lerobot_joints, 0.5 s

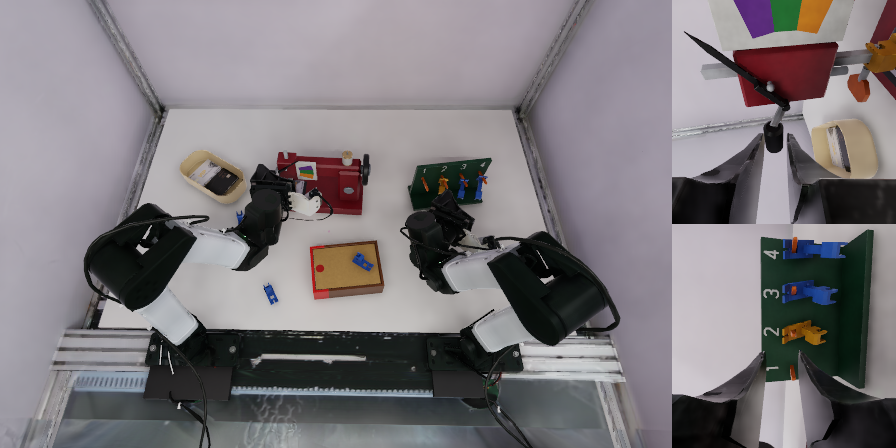R joints 32 85 17 40 67 105, 329 -268 120, 78 -60 -16, -24 -5 -97, 24. L joints -37 96 30 53 -33 83, 386 169 152, 98 -5 -18, -18 1 -98, 17. Camera -147 -22 874, 48 2 -88, 2 -100 -1
{"right_j1.pos": 31.8, "right_j2.pos": 85.2, "right_j3.pos": 16.9, "right_j4.pos": 39.9, "right_j5.pos": 67.1, "right_j6.pos": 105.4, "right_grip.pos": 29, "left_j1.pos": -37.1, "left_j2.pos": 95.6, "left_j3.pos": 30.3, "left_j4.pos": 52.9, "left_j5.pos": -33.3, "left_j6.pos": 83.1, "left_grip.pos": 20}

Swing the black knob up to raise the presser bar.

{"right_j1.pos": 31.8, "right_j2.pos": 85.2, "right_j3.pos": 16.9, "right_j4.pos": 39.9, "right_j5.pos": 67.1, "right_j6.pos": 105.4, "right_grip.pos": 28, "left_j1.pos": -36.9, "left_j2.pos": 96.0, "left_j3.pos": 30.0, "left_j4.pos": 53.7, "left_j5.pos": -32.2, "left_j6.pos": 83.1, "left_grip.pos": 19}
